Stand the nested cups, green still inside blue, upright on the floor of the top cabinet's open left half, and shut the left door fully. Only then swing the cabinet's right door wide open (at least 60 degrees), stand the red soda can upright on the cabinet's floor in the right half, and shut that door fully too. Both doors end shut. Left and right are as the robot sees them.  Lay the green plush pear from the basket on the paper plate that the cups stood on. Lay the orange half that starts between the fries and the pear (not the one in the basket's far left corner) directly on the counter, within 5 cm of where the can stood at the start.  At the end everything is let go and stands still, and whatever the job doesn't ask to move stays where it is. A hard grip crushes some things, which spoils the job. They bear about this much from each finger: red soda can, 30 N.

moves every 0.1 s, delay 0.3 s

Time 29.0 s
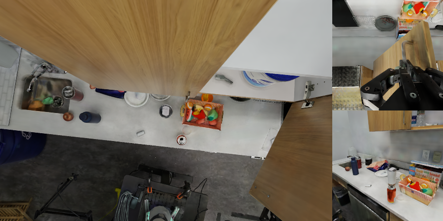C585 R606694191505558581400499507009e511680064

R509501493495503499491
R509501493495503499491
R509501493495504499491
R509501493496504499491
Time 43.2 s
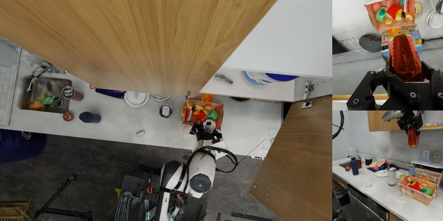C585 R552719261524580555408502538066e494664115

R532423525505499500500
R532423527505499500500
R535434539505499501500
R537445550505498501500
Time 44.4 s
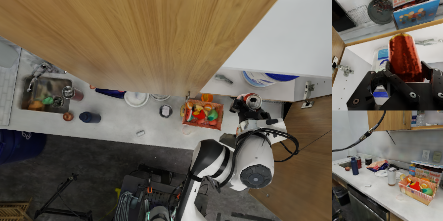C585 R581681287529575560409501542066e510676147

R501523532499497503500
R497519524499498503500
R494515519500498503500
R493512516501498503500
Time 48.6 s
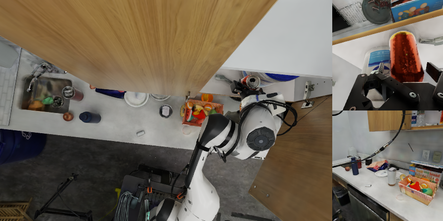C585 R584689300525577559408500540089e517690163

R480477419
R482491409500500499500
R483503402501500498500
R482519397500499499500
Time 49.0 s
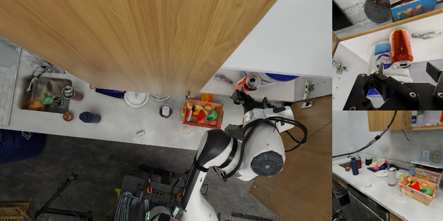C585 R580674285525575561408499540089e511678149

R478539396498498501500
R475552399497498502500
R471552404498497502500
R468537408501496500500
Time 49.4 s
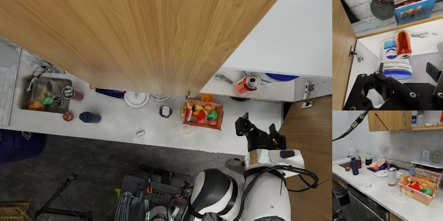C585 R578661258529570566408500540089e500666123

R465517409504495498500
R462504409506495498500
R461498409506494497500
R461497411506494497500
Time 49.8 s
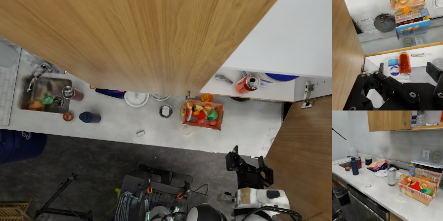C585 R572673231526572565407499537089e489666096

R468497411506495497500
R476498412505495498500
R504498426505498498500
R529497440504501498500
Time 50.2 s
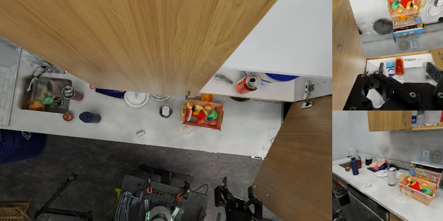C585 R562672205524567570405499532089e479674073

R552497462503503498500
R566498478501505498500
R565496490500505497500
R561492498499506497500
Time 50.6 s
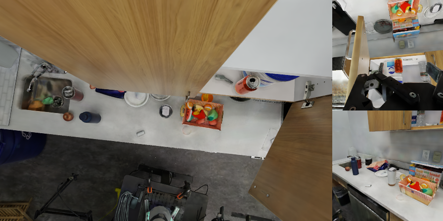C585 R565673184523562575405498531089e474683060

R544487502499504497500
R530484505499503497500
R519483505499502497500
R514483504499501497500
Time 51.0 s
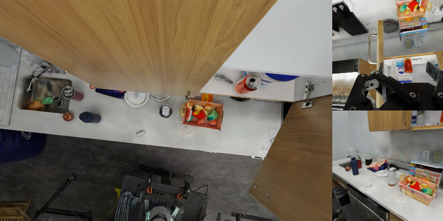C585 R579676180526562574406497535089e476682060

R513483503
R512484503
R512486503
R510490502
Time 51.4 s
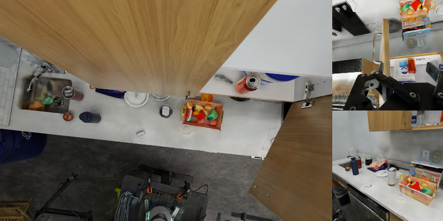C585 R581675181527562574406498535089e478680063

R506494500
R503498499
R499500498
R497501497
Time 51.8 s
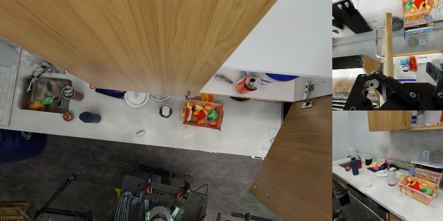C585 R584672182529561574407500536089e479678064

R496502498
R496502498
R496502498
R496501498
R497501498
R498501498
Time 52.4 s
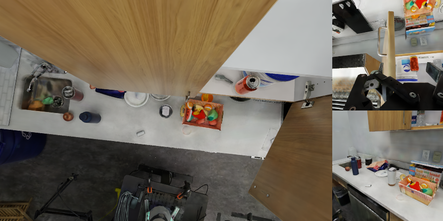C585 R585671182529562573407501536089e480678065

R498502499
R499502500
R500502500
R500502500
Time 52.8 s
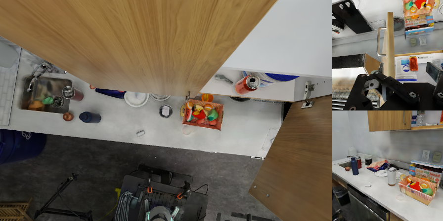C585 R584671182528562573407500536089e479678064

hold
hold
hold
hold
hold
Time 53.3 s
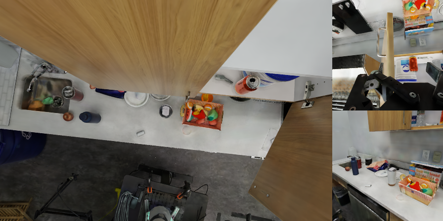C585 R584672182528562573407500536089e480678064

R507502511
R514504521
R521507533
R526508543
R517505542
R506500537
R493494530501499501500
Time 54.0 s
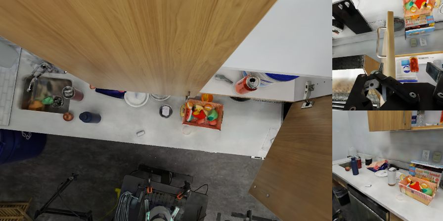C585 R587674187528562573407500536089e482676066

R483490525
R471489527502497500500
R460490532502495500500
R447492542502493500500
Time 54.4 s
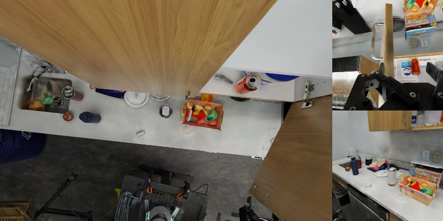C585 R586677195528563572407500536089e485674070

R437494549503491501500
R431496559503490501500
R429496566503489501500
R432497574503489501500
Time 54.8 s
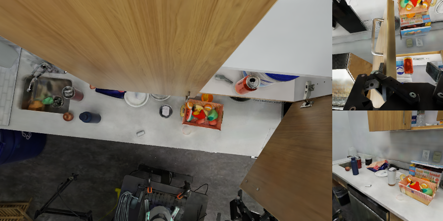C585 R574675203525564573405501531089e484673071

R437498579502489501500
R445498585502490501500
R452498590501490501500
R461496596501490501500
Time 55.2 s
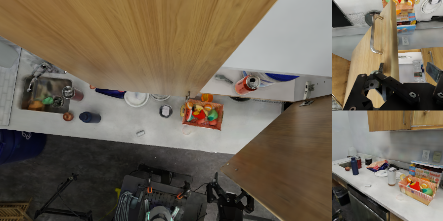C585 R553675221516562576402501520089e485672075

R467496601501490502500
R475495605501490502500
R482495606501490501500
R490495601501490500500
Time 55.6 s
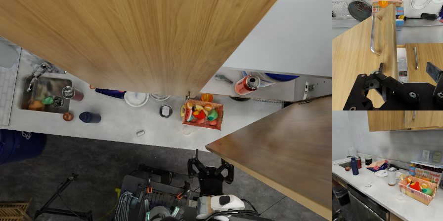C585 R538675243508562578401501510089e489667087

R496495595501490499500
R501495582501491499500
R504495571501492499500
R505495555500493499500
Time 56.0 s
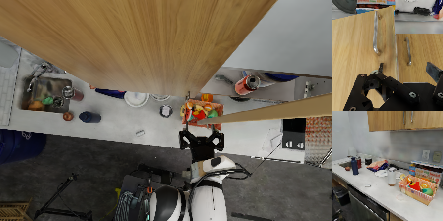C585 R531676268501562578400499502089e494664107

R505495543500494500500
R504495532500495500500
R503496526500495500500
R502497520500496500500
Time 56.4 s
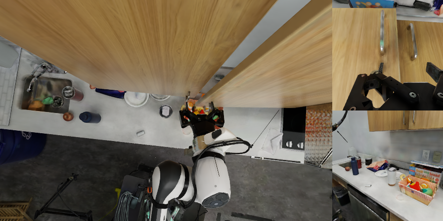C585 R531676283498562578400500498089e496665122

R502498515500496500500
R501499513501497500500
R501500511501497500500
R501500510
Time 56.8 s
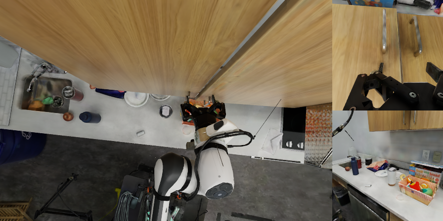C585 R532675287497562578400499496089e497666127

R501500510
R501500509
R501501507
R501501504
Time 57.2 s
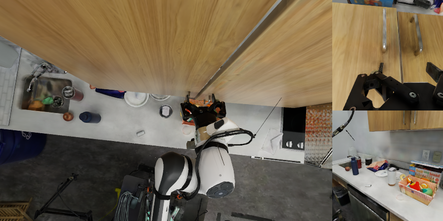C585 R531674288496562579400499495089e497666128

hold
hold
hold
hold
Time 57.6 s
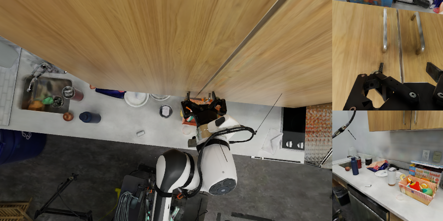C585 R532674290494562579400499493089e497667130

R501504487
R502508472
R504517451499501500500
R504524431
R507541426496502500500
R509557427493503500500
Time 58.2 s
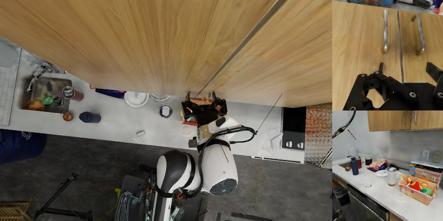C585 R533676288495562578400500493089e497666127

R513576443489505500500
R517588459486507500500
R520593473485508499500
R522594482484509499500
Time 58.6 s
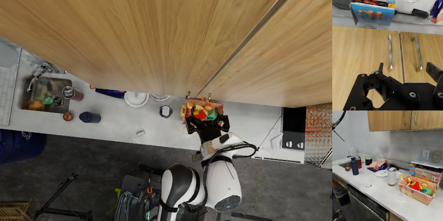C585 R537687272495567574400498495089e497664117

R524592488484510499500
R525590492484510499500
R526588497485509499500
R526587500486509499500
